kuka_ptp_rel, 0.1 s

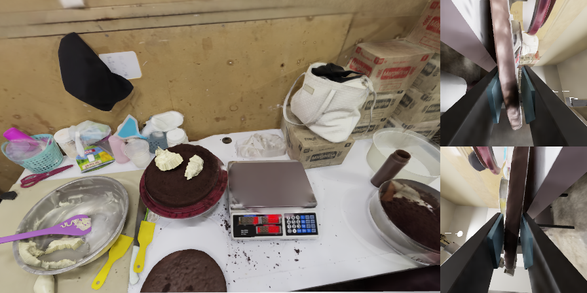R joints 98 -114 82 -14 -45 77 -110, 160 14 21, 52 86 4, 6 1 -100, 18. L joints -58 -84 129 -37 8 -82 -73, 142 215 18, 71 -70 3, -6 -1 100, 18. Torso joints 121. Base. Camera 73 3 792, 72 0 -70, 0 -100 -1

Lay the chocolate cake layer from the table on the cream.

R: PTP_REL {A1 -1.11, A2 0.41, A3 1.78, A4 3.26, A5 -3.57, A6 -0.73, A7 0.21}
R: GRIP(16.6)
L: PTP_REL {A1 0.28, A2 0.20, A3 -0.18, A4 -0.79, A5 0.42, A6 -0.48, A7 1.12}
L: GRIP(16.7)
